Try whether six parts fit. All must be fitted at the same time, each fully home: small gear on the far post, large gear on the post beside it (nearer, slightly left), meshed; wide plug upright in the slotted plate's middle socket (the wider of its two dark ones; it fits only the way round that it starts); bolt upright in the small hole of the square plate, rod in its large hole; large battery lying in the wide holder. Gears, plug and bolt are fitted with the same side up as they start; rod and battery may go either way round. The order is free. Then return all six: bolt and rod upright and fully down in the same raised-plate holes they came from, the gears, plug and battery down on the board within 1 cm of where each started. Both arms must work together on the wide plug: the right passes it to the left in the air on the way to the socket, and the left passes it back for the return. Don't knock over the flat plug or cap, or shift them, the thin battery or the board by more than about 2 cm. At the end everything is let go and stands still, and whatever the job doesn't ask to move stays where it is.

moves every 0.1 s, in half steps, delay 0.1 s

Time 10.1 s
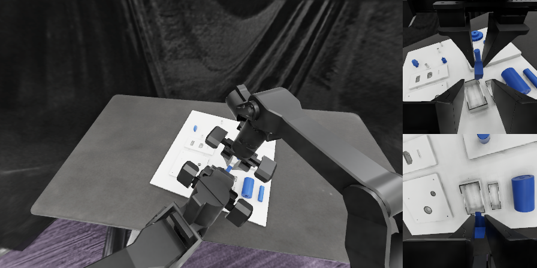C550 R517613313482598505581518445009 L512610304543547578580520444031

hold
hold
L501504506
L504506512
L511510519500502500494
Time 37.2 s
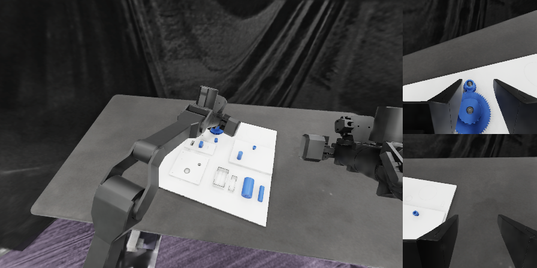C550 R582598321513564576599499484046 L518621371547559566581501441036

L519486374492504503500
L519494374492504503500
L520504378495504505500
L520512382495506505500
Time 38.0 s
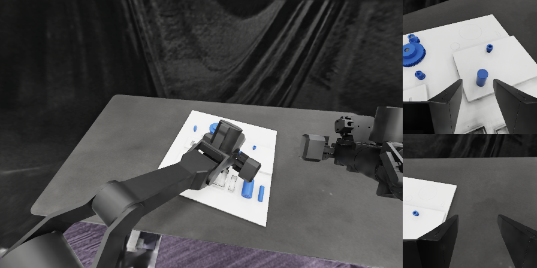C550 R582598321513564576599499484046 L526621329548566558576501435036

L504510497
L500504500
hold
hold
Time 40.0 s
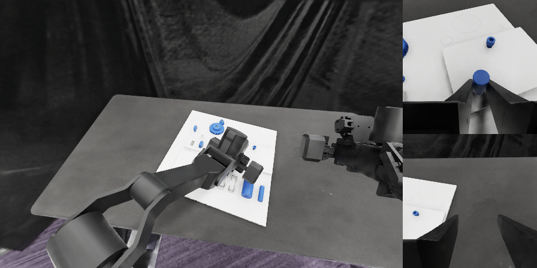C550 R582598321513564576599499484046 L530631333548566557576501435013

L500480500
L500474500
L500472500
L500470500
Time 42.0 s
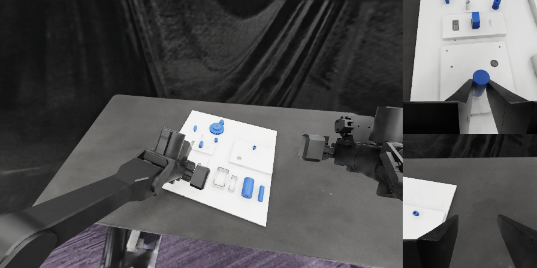C550 R582598321513564576599499484046 L484627321525580555591501458013

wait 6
L498504502502500498490
L498506502504500497490
L500508502
L500510500
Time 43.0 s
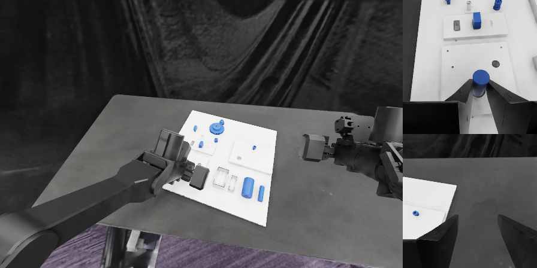C550 R582598321513564576599499484046 L483628321525579556591501458013

L500510500
L500508502
L500504502504500497490
L500502500508500497490
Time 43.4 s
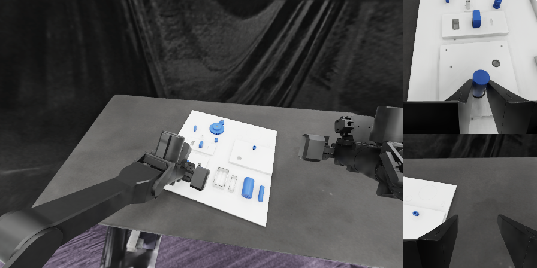C550 R582598321513564576599499484046 L484629322526578557591501458013

L497504496517500494490
L497504494525500489490
L499506494523500491490
L499506494517500494490
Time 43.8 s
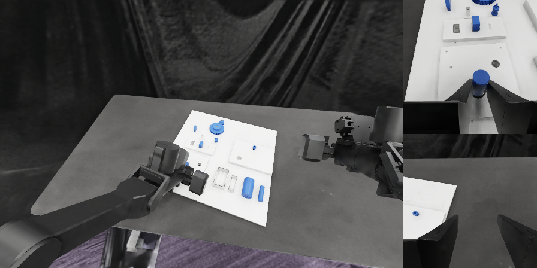C550 R582598321513564576599499484046 L484630321530569566591501458013

L500506498508500497490
L500508500
L500504500
L498504500
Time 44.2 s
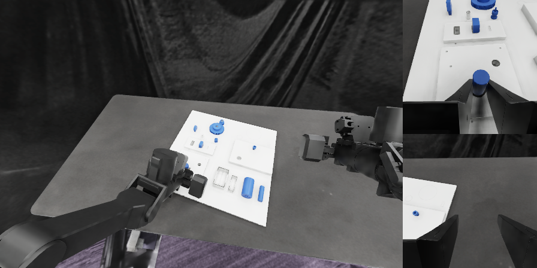C550 R582598321513564576599499484046 L483631321531565570591502458013

hold
hold
hold
hold
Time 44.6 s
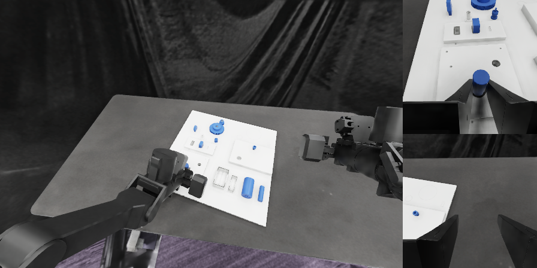C550 R582598321513564576599499484046 L483631321531565570591501458013

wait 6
R485506496498498502500 L502500498500500500517
R471514492496496503500 L502498498500500500517
R437530480483494510500 L500498498500500500516
R415540471474494518500 L502496500
R403544467463498523500 L497480494
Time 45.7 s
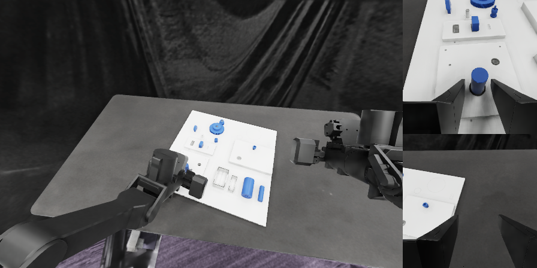C550 R573601318508570571599502487046 L484632320531565569591501458030

R399546467455502522500 L497468490
R401544467450506519500 L494448485
R402544465450508515500 L491434479
R409546466448512507500 L476438489502496498514
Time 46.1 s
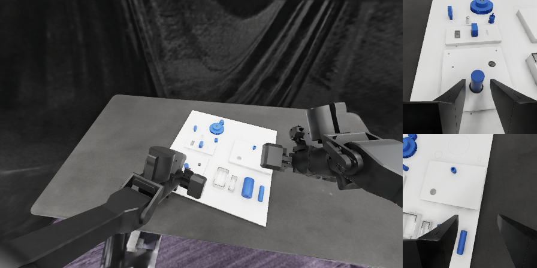C550 R551611310497591542597512481046 L482623317531565569591501458029

R409546466448512503500 L462450501502490498514
R424542472455512498500 L435446515500482500507
R438538476463512495500 L420434521500476500500
R462532485475508495500 L406430523500472500500
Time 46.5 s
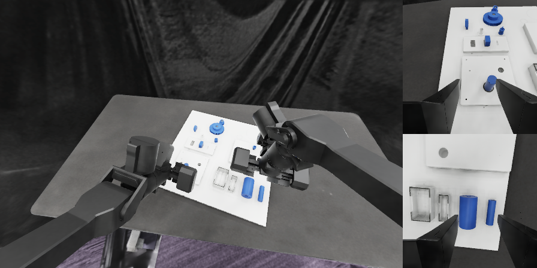C550 R537618305500599515596505471046 L473614318525565571594501466042

R479524493485504496500 L404430523500472500500
R492512499 L404430523500472500500
R496506499 L407430525502474498500
L422442521502478500500
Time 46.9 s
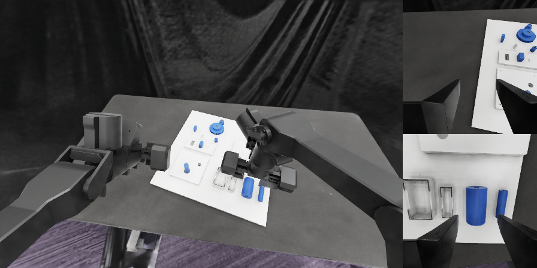C550 R532622304502600506595500469046 L452599324509566575599501487042

L436452517500482500500
L459468510500488500500
L473478506500492500500
L490490501
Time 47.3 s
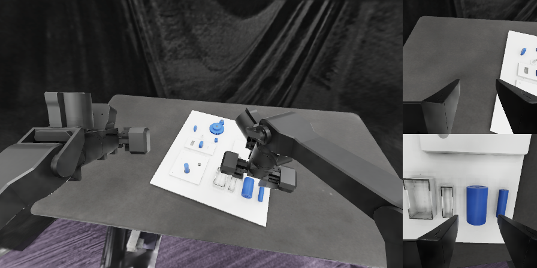C550 R533622304502600506595500468046 L442592326502566575600501496042

L496494501
hold
hold
R500506500
R500514500
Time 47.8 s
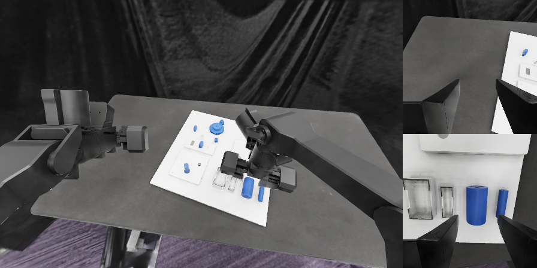C550 R533622304502600506595500468046 L442592326502566575600501497042

R498526500
R498536502
R498540502
R498538502502502500500
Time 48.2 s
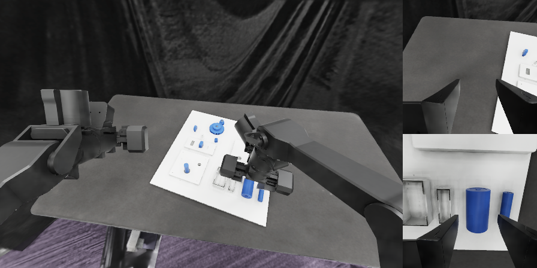C550 R533627304502600506595500468046 L442592326502566575600501497042

R498526502502502500495
R500518500500500500495
R500508500500500500460
R500504500500500500462
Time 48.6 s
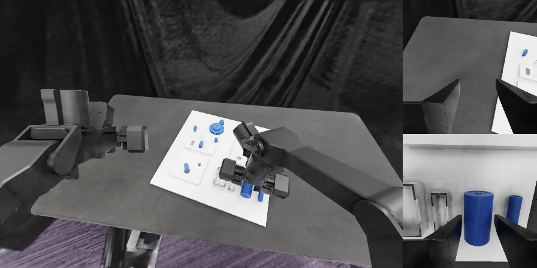C550 R532632304503600506595500467030 L442592326502566575600501497042

R500500500500500500471
R500500500498500500473
R500490500500500500473
R500480500500498500473
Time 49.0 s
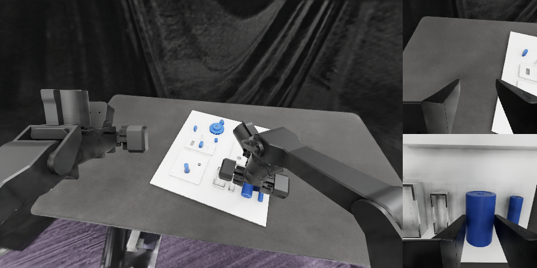C550 R533632304503600506594499467029 L442592326502566575600501497042

R485468506
R470458514
R439462525500502502490
R418468535
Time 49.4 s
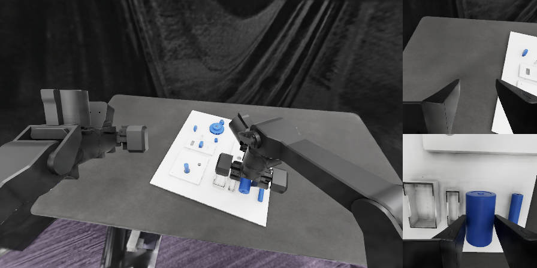C550 R528626306503600506595500468029 L442592326502566575600501497042

R420482535
R431494530500502500490
R458508520
R477514511
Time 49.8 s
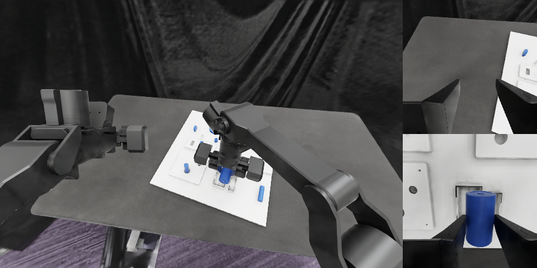C550 R513624313503600506594500466028 L442592326502566575600501497042

R492510503
hold
hold
hold
